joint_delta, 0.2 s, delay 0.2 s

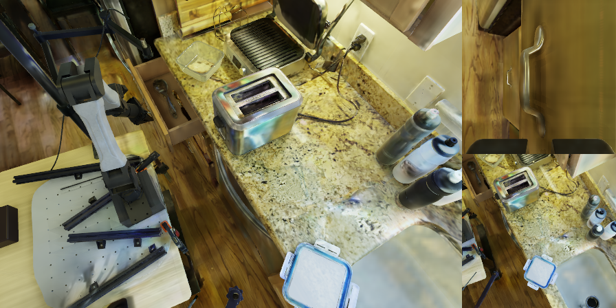R joints 78 130 54 14 24 -25, 163 353 -112, 49 34 -80, 85 1 53, 0. Camera 156 -398 826, 22 40 -89, 88 -48 0

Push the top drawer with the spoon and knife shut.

R467530508546526445500
